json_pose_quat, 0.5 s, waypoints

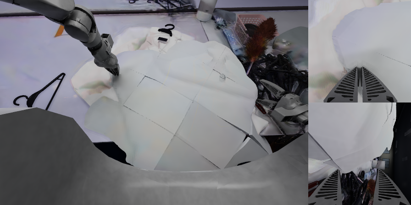R 297 -545 93, 89 30 -36, 33 13 93, 102. L 397 249 118, 27 -4 -96, -16 -99 0, 9. Base. Head 0 60. Camera -111 26 653, 50 1 -86, 0 -100 -1
{"right": {"position": [0.297, -0.545, 0.093], "rotation": [0.334, 0.476, 0.673, 0.458], "gripper": 0.102}, "left": {"position": [0.397, 0.249, 0.118], "rotation": [0.010, 0.988, -0.078, 0.136], "gripper": 0.009}, "base": [0.000, 0.000, 0.000], "head": [0.000, 1.041]}

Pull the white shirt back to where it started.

{"right": {"position": [0.294, -0.542, 0.093], "rotation": [0.334, 0.476, 0.672, 0.458], "gripper": 0.103}, "left": {"position": [0.397, 0.250, 0.118], "rotation": [0.010, 0.987, -0.079, 0.136]}, "head": [0.000, 1.038]}
